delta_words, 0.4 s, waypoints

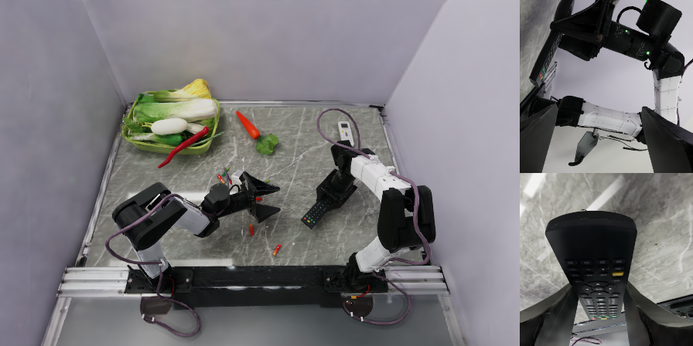R 250 891 433, -5 100 4, 73 6 -68, 48. L 66 804 403, 92 8 39, -5 -94 33, 89. Camera 953, 2 85 52, 100 -2 0

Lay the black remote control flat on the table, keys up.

R right 10 down 19 near 8 tipnear 2 cw 2 tipright 3 close 43 L right 0 tipaway 0 close 1
